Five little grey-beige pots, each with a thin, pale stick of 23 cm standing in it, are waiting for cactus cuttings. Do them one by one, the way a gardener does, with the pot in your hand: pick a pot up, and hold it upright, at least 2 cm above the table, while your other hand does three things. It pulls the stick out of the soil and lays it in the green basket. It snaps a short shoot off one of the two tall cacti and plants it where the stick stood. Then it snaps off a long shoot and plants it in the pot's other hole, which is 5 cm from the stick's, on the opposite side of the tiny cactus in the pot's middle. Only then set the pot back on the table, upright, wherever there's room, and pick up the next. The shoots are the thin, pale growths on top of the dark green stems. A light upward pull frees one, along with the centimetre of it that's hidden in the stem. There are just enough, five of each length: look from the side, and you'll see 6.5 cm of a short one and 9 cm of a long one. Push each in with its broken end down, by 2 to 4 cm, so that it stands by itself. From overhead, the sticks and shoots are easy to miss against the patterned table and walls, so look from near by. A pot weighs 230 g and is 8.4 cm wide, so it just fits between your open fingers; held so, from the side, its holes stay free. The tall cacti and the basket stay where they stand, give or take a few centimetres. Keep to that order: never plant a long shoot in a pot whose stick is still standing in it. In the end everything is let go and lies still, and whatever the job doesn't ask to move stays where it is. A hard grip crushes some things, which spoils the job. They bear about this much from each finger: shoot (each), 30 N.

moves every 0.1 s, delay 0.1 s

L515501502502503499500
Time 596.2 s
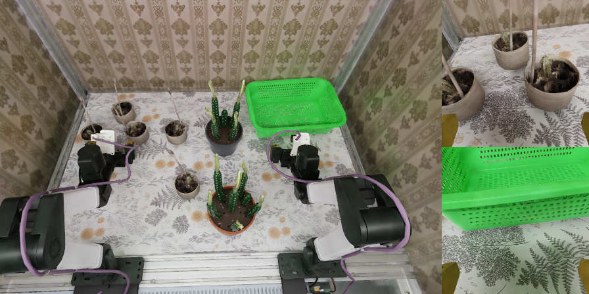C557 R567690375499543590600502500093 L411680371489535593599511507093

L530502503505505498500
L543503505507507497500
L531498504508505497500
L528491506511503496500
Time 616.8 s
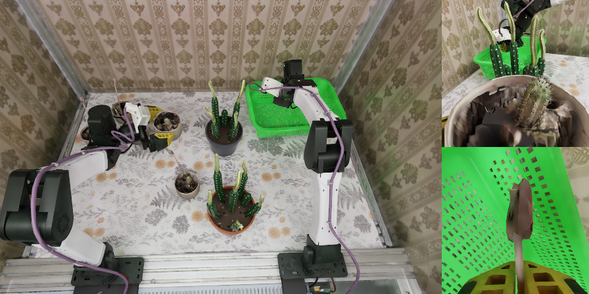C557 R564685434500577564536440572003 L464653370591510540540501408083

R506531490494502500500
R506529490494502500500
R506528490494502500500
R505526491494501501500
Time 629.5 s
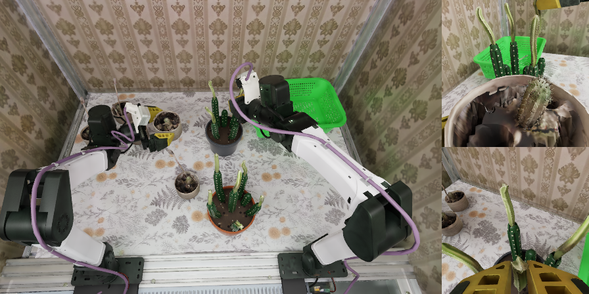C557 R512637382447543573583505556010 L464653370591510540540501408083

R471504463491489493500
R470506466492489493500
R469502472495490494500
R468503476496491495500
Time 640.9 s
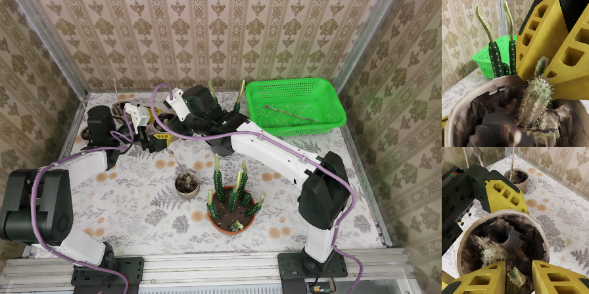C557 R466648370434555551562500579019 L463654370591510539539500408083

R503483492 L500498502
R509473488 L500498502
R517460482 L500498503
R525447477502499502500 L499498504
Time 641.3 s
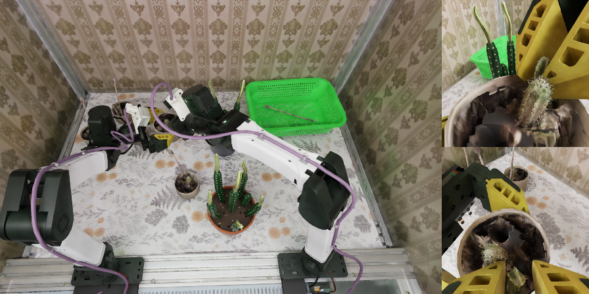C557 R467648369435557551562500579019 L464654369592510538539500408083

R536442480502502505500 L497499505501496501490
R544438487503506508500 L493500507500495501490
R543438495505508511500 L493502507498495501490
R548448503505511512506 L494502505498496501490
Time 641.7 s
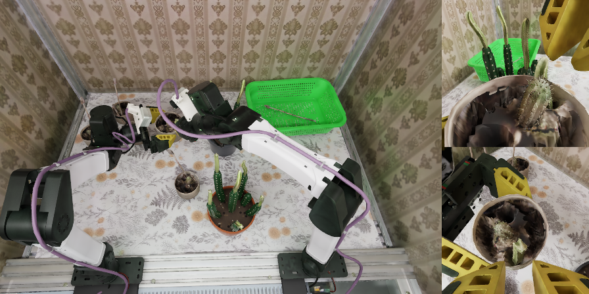C557 R475642363437561548562502578019 L465653369593509537537502407083

R552460508504512512506 L496502504498497501490
R551467509504513512500 L496502503498498500490
R549468512506513513500 L497502502
R547467513509512514500 L498501501
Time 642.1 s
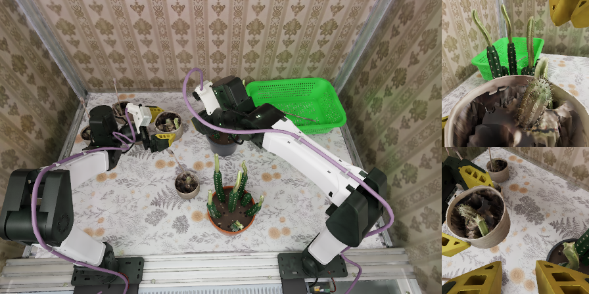C557 R489640366442561554572507569025 L465653370592509539539502408083

R543465515511511515500
R542464519514511516506
R540462521516511517506
R538462521517511516500
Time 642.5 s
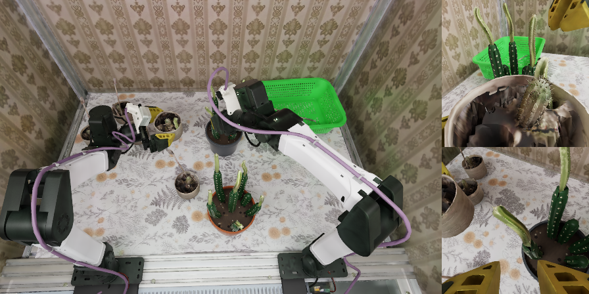C557 R501644370446562558579512561027 L464654370591510540540501408083

R538460523518511516505
R538458523519510516505
R537456522519509515500
R527453516519507513500
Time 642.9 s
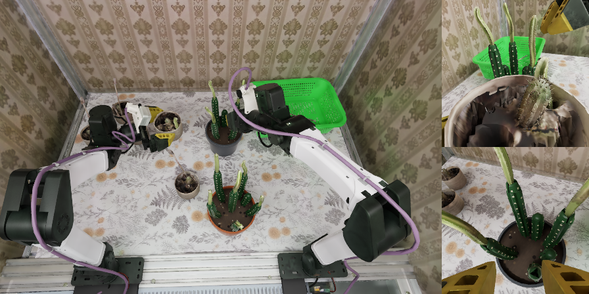C557 R514649376450558564585516551034 L464653370591510540540501408083

R521452512519505512505
R519453510518505512505
R521455510518505511500
R520456509517505511500
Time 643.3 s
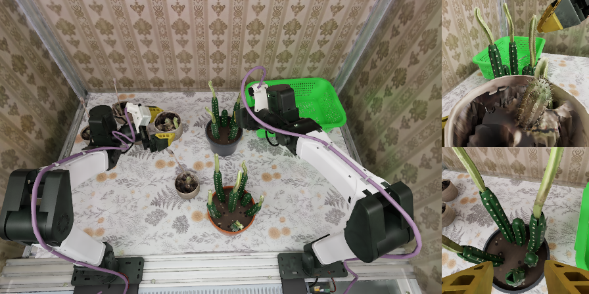C557 R521650381452554569587520545039 L464653370591510540540501408083

R517455507517504510500
R515454506517503509500
R514453506518503508500
R514454505517503508500
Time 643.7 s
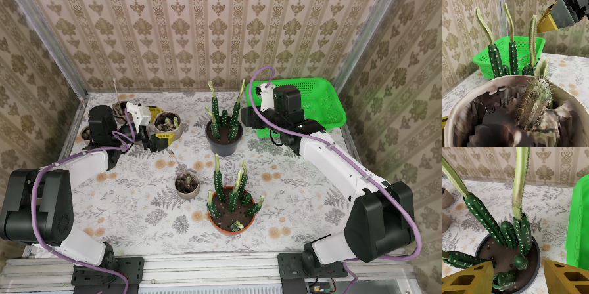C557 R525651383453551572588524541039 L464653370591510540540501408083

R514455504517503508500
R513455504517503507500
R511455503517503506500
R508454502517502506500
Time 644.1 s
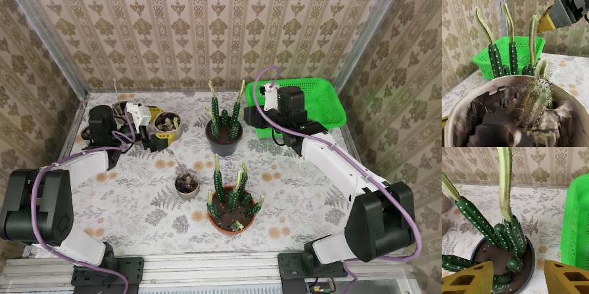C557 R528651384453550573588526539039 L464653370591510540540501408083

R507453501517501505500
R507454501516501505500
R507454501516501505500
R508454501516502505500
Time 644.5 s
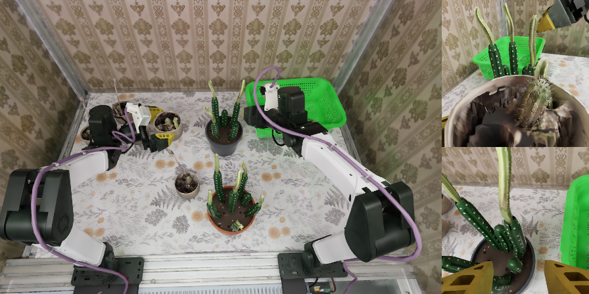C557 R528651385453549573588526539039 L464653370591510540540501408083

R506457501515501504500
R503466501512501503500
R500480503508500502500
R500492503504500501500
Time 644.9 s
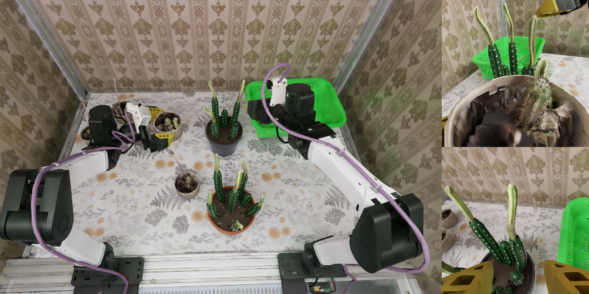C557 R529641384452539579588525541039 L464653370591510539539501408083

R500498502
hold
R500503500
R500503500
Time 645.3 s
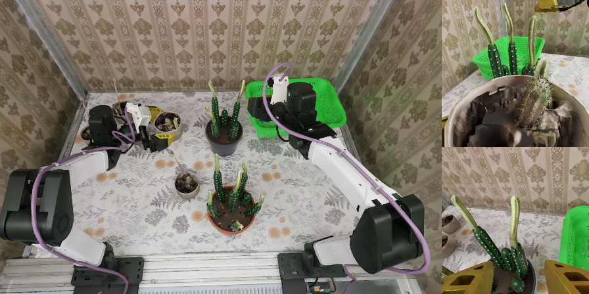C557 R529639385452536580588525542039 L464653370591510539539501408083

R500503500
R500502500
R500503500
R500502500
R500502500
R500502500
R496501512499501501500
R492500523499503503500
R488501532498503503500
R487496534500503504500
R490490528502503503500
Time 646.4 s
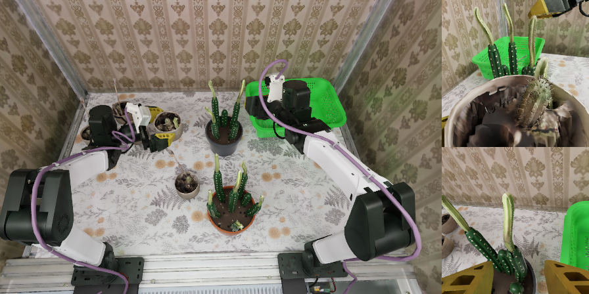C557 R528643390452539579588527539039 L464653370591510539539501408083

R489487523503502502500
R489486521504502501500
R488488520504502500500
R491491515503502500500
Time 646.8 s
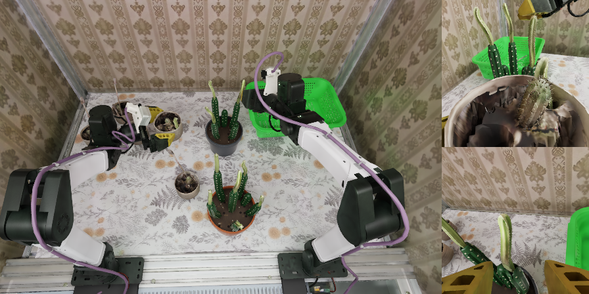C557 R526643395452538579587529539039 L464653370591510539539501408083

R492492514503502500500
R492490514503502500500
R491490516503502500500
R490490516503501500500
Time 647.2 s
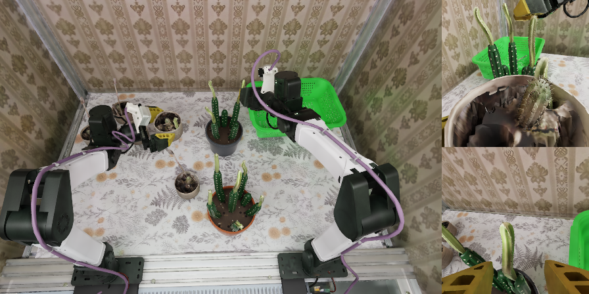C557 R524643398452538579587529540039 L464653370591510539539501408083

R491492515
R492493512
R493493510502502500495
R494493508502502500495
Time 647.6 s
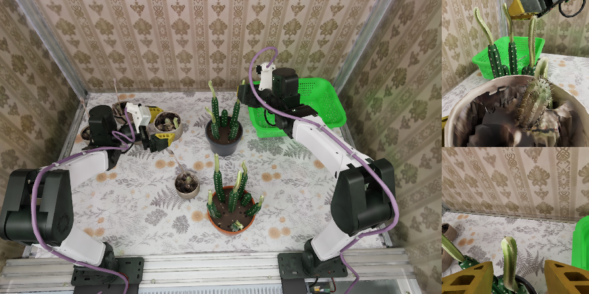C557 R523642400451538579587529540038 L464653370591510539539501408083

R495492508502502500490
R496493508502502500490
R496493508502502500490
R497495506502502500490
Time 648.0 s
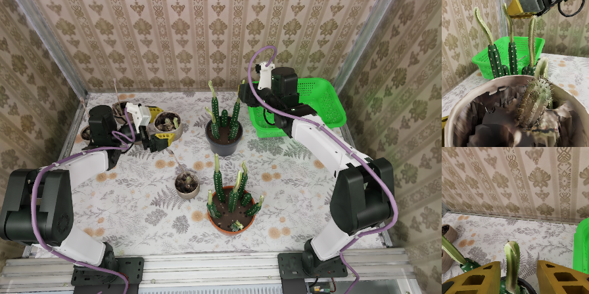C557 R522641401451537579587529540025 L464653370591510539539501408083

R498498504501501500490
R500499502500501500490
R500498502501500500492
R500498501501500500495
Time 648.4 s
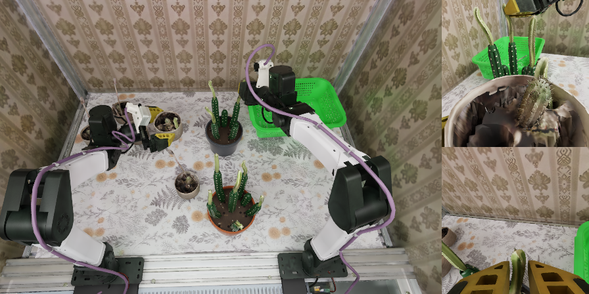C557 R521641402452536580587528539012 L464653370591510539539501408083

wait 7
R501495500
R501491500
R500484500
R501477500
R501470499
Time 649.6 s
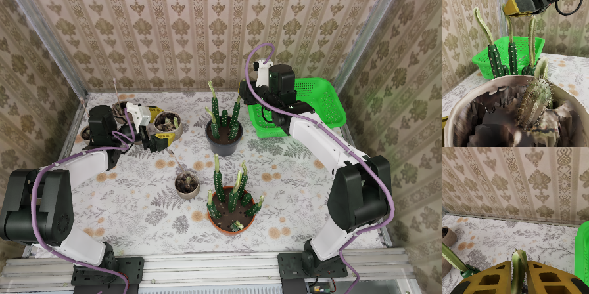C557 R521640402452537580587528539010 L464653370591510539539501408083

R501472497
R497481492496499499500
R491486488493498497500
R478494483493495497500
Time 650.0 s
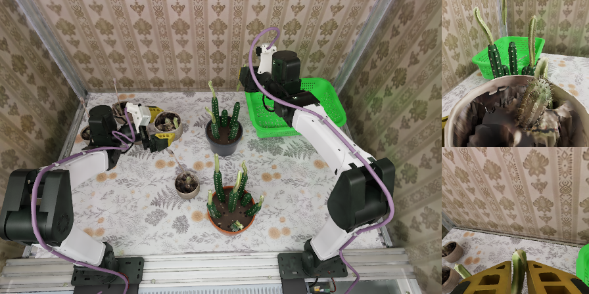C557 R520626404452529582587528541010 L464653370591510539539501408083

R465505479494493496500
R461518478493492496500
R461520479493492495500
R462517481494492495500
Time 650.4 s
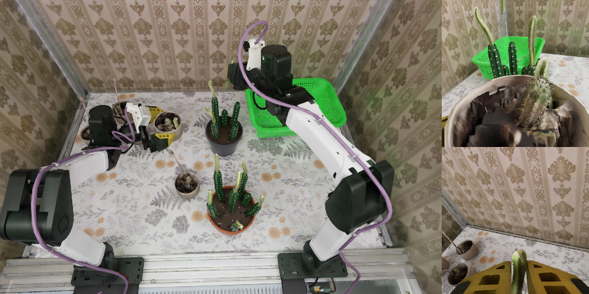C557 R509621399446528579584527548010 L464653370591510539539501408083

R465515482495493495500
R463511481496493495500
R462510481497493495500
R464509482497493495500
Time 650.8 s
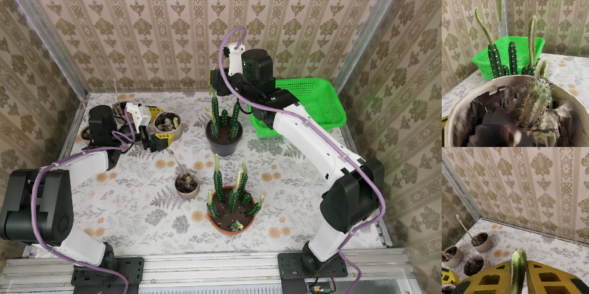C557 R495621393440529574580526555010 L464653370591510539539501408083

R464511482497492495500
R464511482498492494500
R464511482498493494500
R462511481498492494500
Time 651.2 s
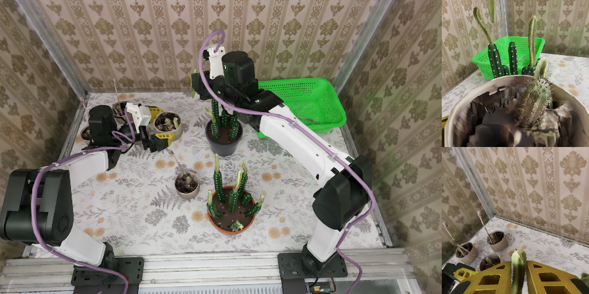C557 R482620388434527570575524562010 L464653370591510539539501408083

R462511481498492494500
R465512483498493494500
R466513483498493494500
R470515485497494494500
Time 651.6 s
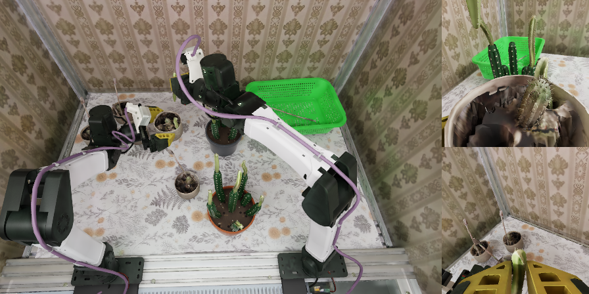C557 R470618383428526565570522568010 L464653370591510539539501408083

R475516486497494494500
R480516488497495494500
R487516491497497494500
R492519493497498494500
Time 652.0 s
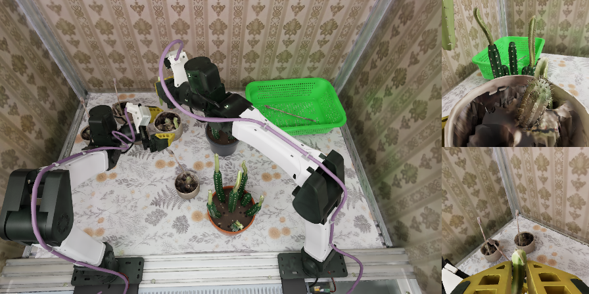C557 R460618379424525561565521573010 L464653370591510539539501408083

R496523495497499494500
R498525495496499494500
R498528496496499494500
R497531496496498494500
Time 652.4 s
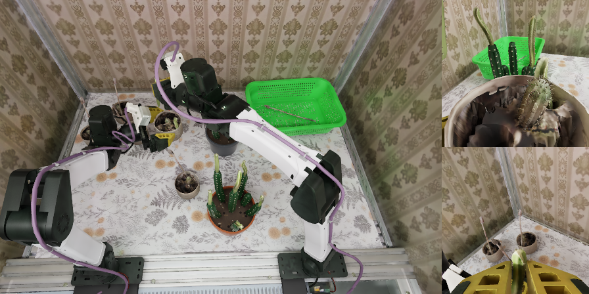C557 R459619378424525560565520573010 L464653370591510539539501408083

R497533496496498494500
R496533495497498495500
R496528495497498496500
R497524495497498496500
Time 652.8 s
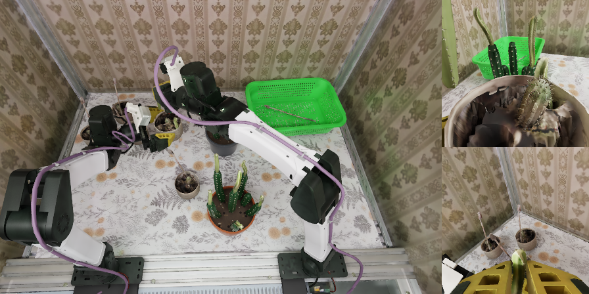C557 R458622378425527560565520573010 L464653370591510539539501408083

R498518496498498496500
R499518496498499496500
R499518496498499496500
R499518496497499496500
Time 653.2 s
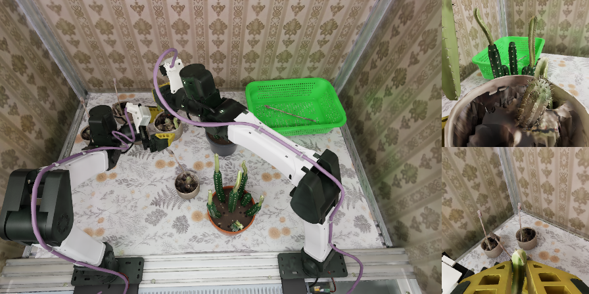C557 R458623378424527560565520573010 L464653370591510539539501408083

R499516496498499496500
R500510497498499497500
R500508498
R501505499
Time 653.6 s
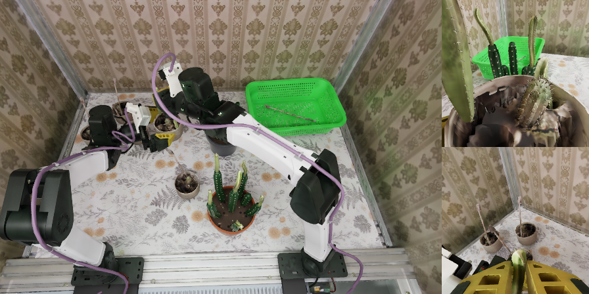C557 R458627377425529559565519574010 L464653370591510539539501408083

R501504499
R501504499
R501504499
R501504499
R500502499
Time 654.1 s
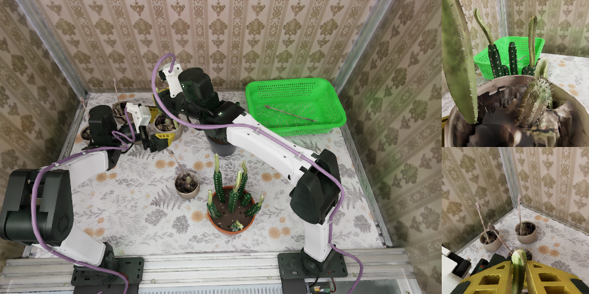C557 R458627377425530559565519574010 L464653370591510539539501408083

hold
hold
hold
hold
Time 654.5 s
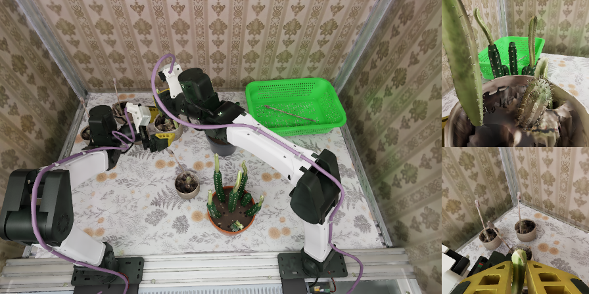C557 R458628377425531558565519573010 L464653370591510539539501408083

hold
R500500499
R500501497
R500505498
R500506498499499500500
R499503499
R499500499500500501500
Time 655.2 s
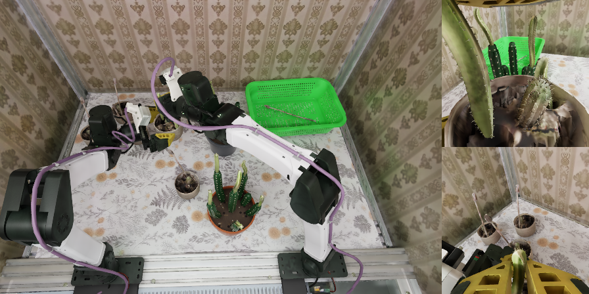C557 R458631376426534558566519573010 L464653370591510539539501408083

R499503500
R499505500500500500500
R499504500
hold
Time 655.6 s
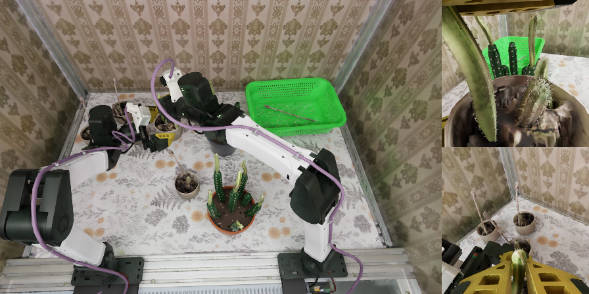C557 R458633376426535557566519573010 L464653370591510539539501408083

hold
hold
hold
R498498500
R498496500
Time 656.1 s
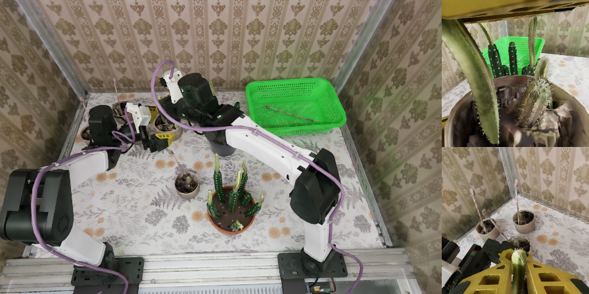C557 R458634376426536557566519573010 L464653370591510539539501408083

R498496501
R499497501
R499497501
hold
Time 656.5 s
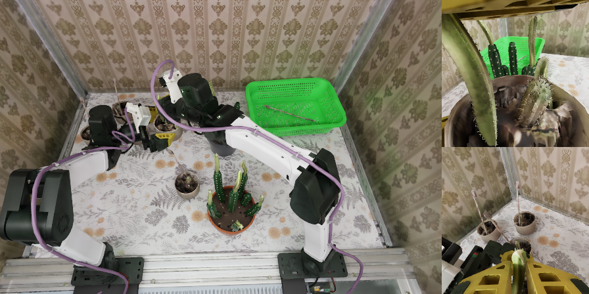C557 R458633376426535557565519573010 L464653370591510539539501408083

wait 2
R501507501499500499500
R501512501498500498500
R501516501497500497500
R502518502497500497500
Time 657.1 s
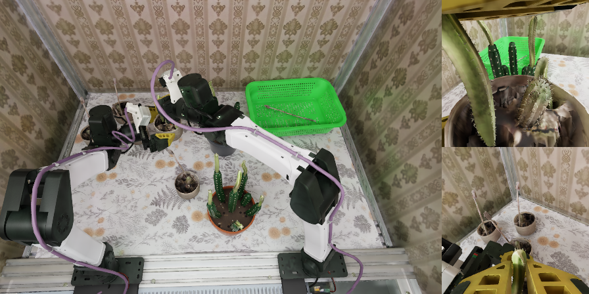C557 R458634376426535557565519573010 L464653370591510539539501408083

R502518502497501497500
R502516501497500497500
R502514501497500498500
R501514500497500498500
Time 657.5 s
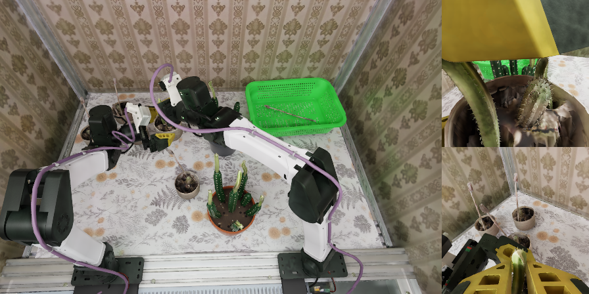C557 R458637376427537557566519573010 L464653370591510539539501408083

R501514500497500497500
R501511500
R502509500
R502507500
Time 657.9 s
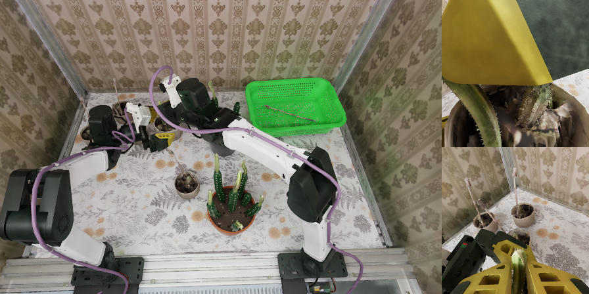C557 R457640377427539556566519573010 L464653370591510539539501408083

R502507500
R502506500
R502507500
R502506500
R502506499
R502506500
R502506500
R502506500
R502505499
R501504499
R501503499
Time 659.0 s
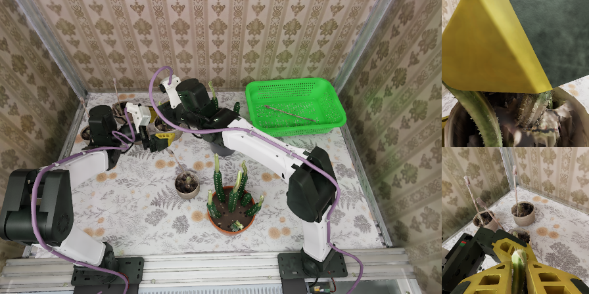C557 R457640376427540556566519573010 L464653370591510539539501408083

R501503499
R501503499
R501503499
R501503499
R501502500
R501502500
R501502500
R501502499
R501502499
R501502499
R501502500
R501502499500500500511
R501502499500500500511
R500499500501500501508
R500494501
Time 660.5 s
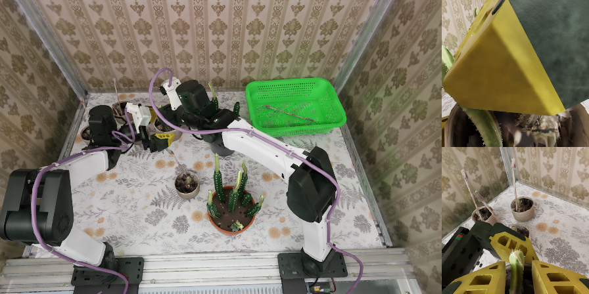C557 R458643376428542555566519572019 L464653370591510539539501408083

R499494501
R499494501
R505485495
R512477491
R520467484
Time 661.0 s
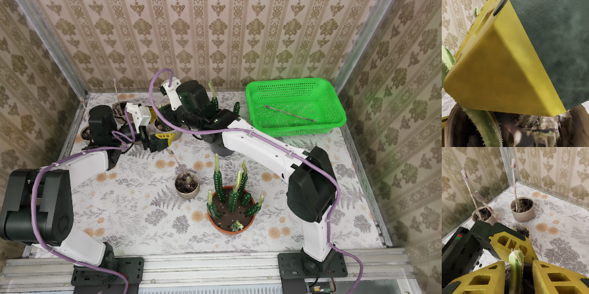C557 R458643376428542555566519572020 L464653370591510539539501408083

R527457479
R524454480
R530454481505497503511
R536459482506496504511
